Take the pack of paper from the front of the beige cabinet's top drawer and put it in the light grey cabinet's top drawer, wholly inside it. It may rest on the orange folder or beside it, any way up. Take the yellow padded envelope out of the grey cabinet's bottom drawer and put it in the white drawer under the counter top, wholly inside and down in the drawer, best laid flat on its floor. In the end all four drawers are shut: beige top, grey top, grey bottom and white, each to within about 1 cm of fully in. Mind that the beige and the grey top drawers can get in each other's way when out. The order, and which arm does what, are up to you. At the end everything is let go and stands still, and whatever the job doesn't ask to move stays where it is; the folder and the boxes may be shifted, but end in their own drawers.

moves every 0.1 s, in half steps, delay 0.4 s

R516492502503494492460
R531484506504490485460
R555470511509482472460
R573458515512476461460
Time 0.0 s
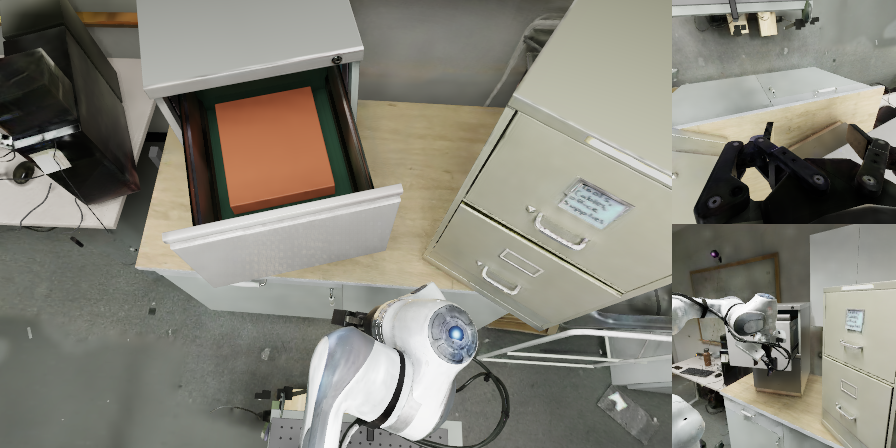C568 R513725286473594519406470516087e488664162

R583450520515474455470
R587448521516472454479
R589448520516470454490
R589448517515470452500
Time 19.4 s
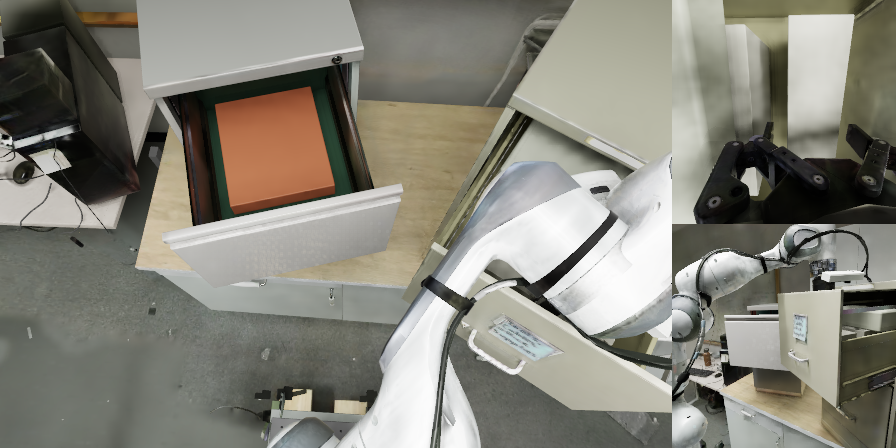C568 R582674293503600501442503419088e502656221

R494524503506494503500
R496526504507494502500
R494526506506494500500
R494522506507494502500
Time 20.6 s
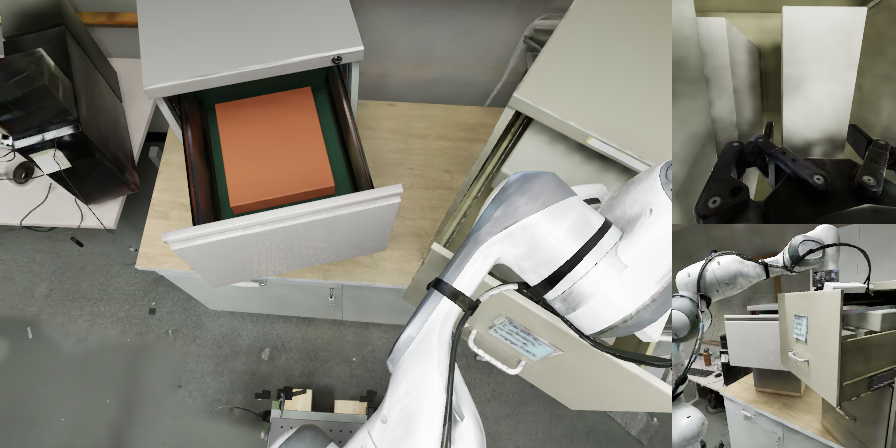C568 R582681291500600497442498419088e502656219

hold
hold
hold
R504500501
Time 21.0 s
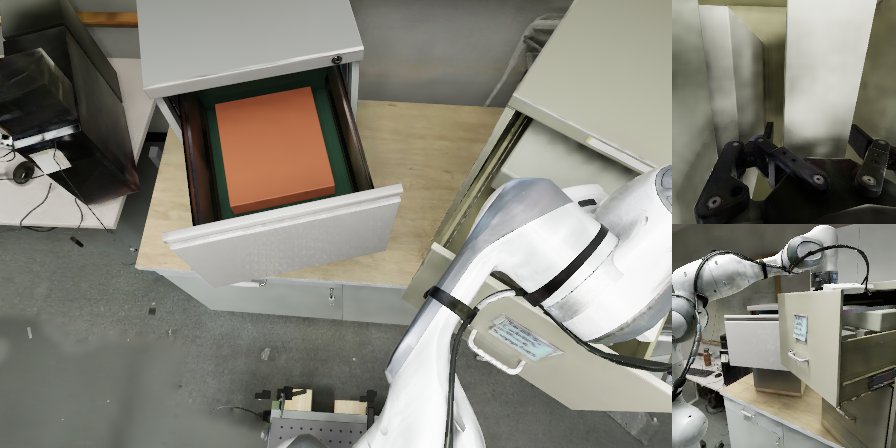C568 R581682292500600500444500417088e501655217

R504500501
R504500501
R504500501
R504500501
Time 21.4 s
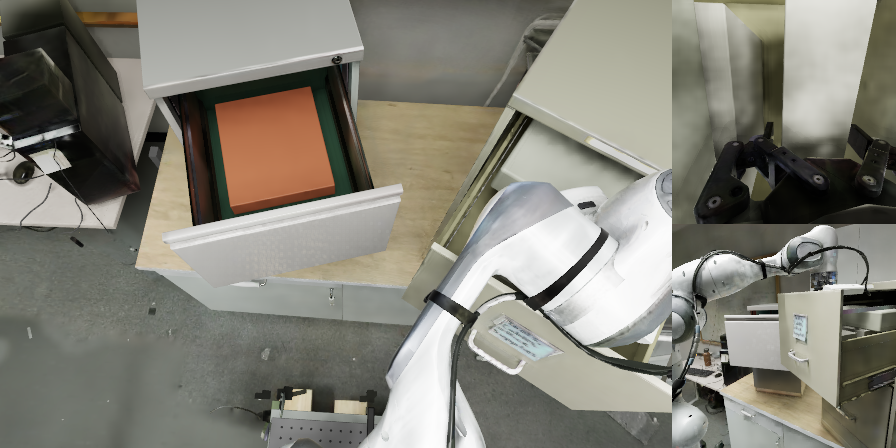C568 R581682292500600501444500417088e501655216

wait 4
R501496501
R501496501
R500494500
R500496500
hold
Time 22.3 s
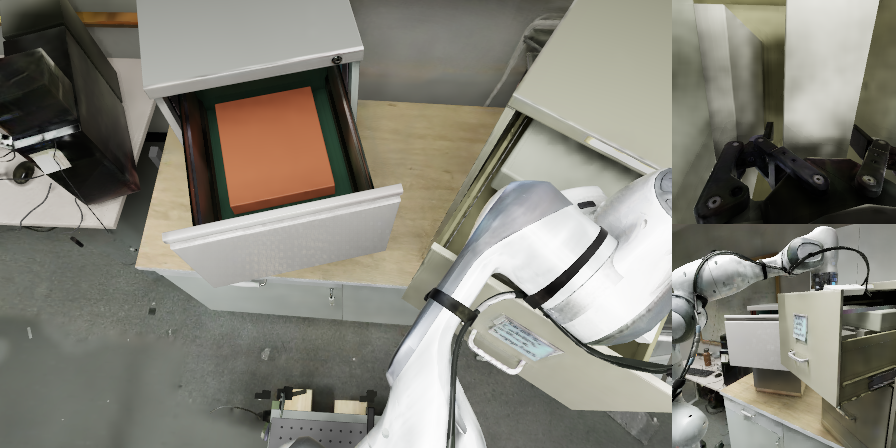C568 R582683292500600500444500417088e501655216

hold
hold
hold
R499500499500500500460
R499500499500500500460
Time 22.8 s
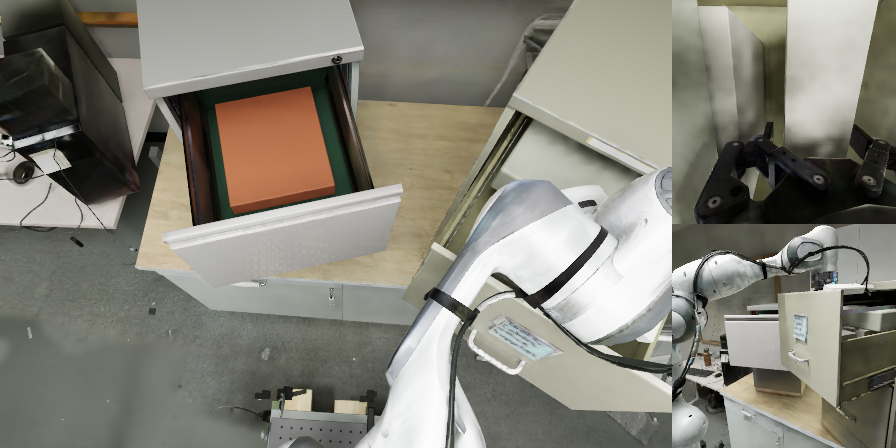C568 R582682293500600500443500418088e501655216

R499500499500500500460
R499500499500500500460
R499500499500500500460
R499500499500500500460
R499502499500500500460
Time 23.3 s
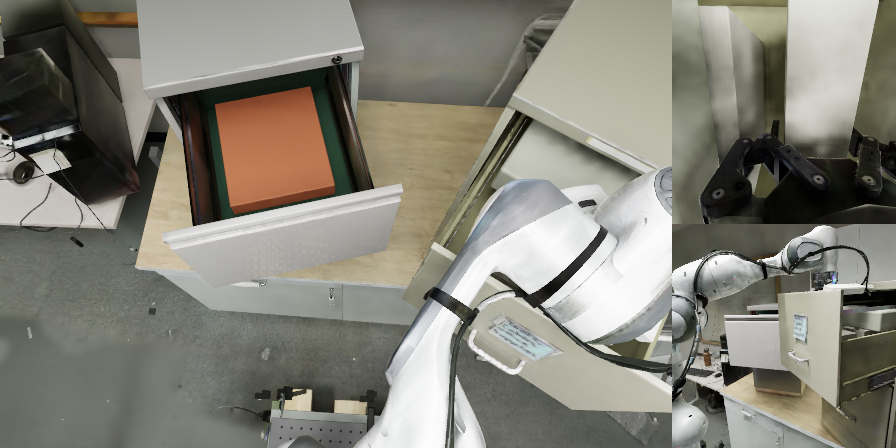C568 R582682293500600500443500418070e501655217

R499502499500500500460
R499502499499500501460
hold
hold
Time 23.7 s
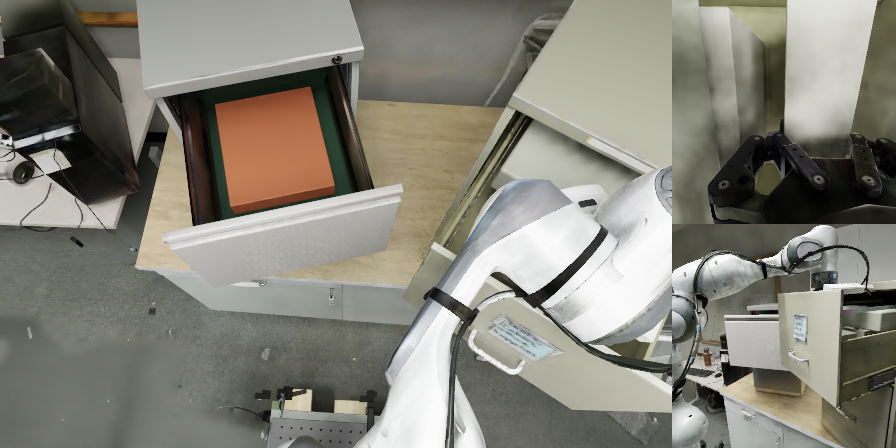C568 R582682293501600500443501418058e501655217

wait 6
R499474499504500499490
R500446500509500494490
R500412500516500490490
R501380501521498488490
R503348503529498481490
R501330504534498478490
R500358506530498482490
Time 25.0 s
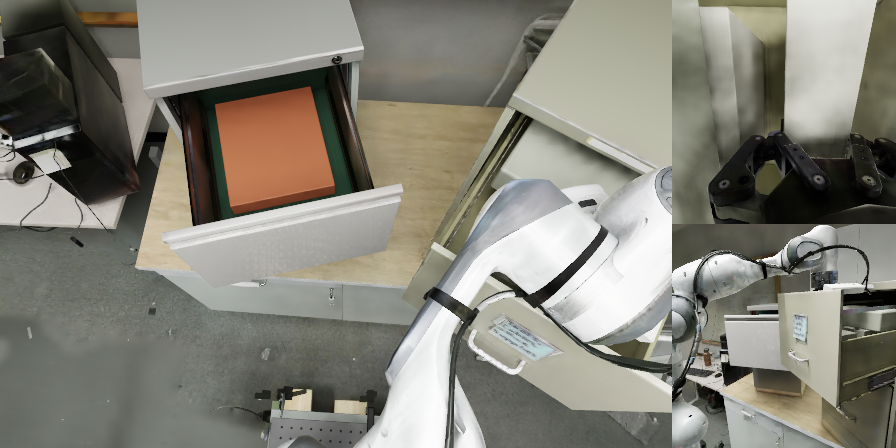C568 R582681292500600500443500418056e501655217

R494358500534498481490
R492356494536498479490
R487346487543498475490
R485334481547498471490
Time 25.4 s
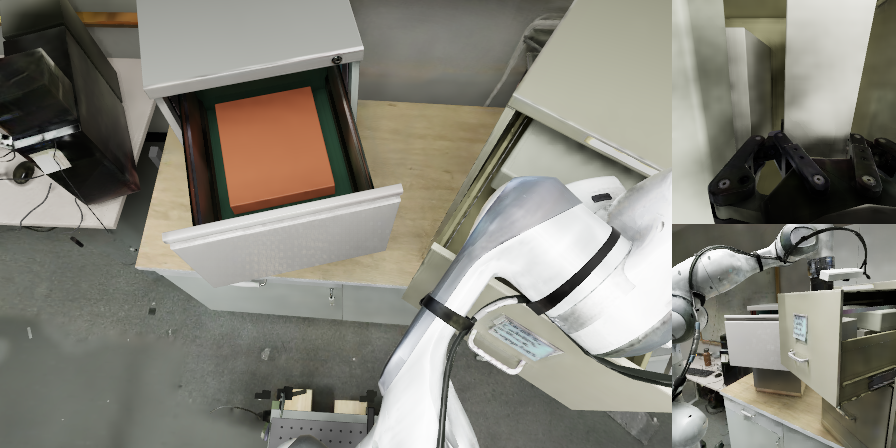C568 R582670292506600506443509418056e501655216

R489360486540498475490
R487360487543498475490
R487360487544500474490
R489350489547500471490
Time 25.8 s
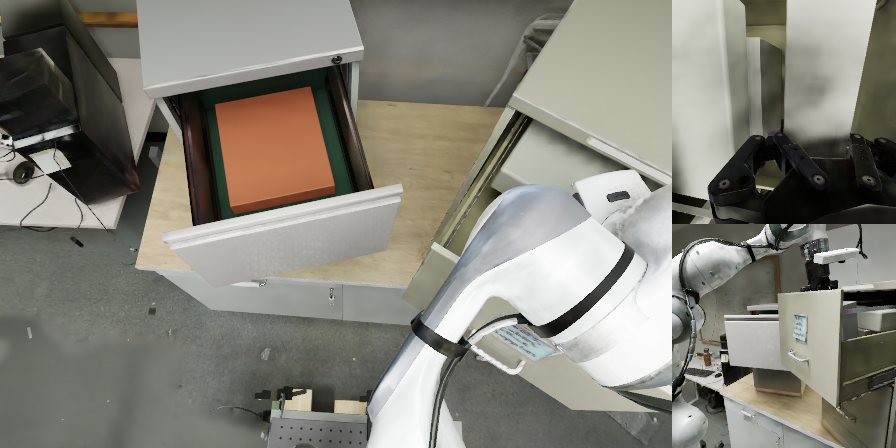C568 R581657291512598515445519419056e501655213

R489340491553500468490
R487338493554498467490
R487338493554498467490
R489344494553498468490
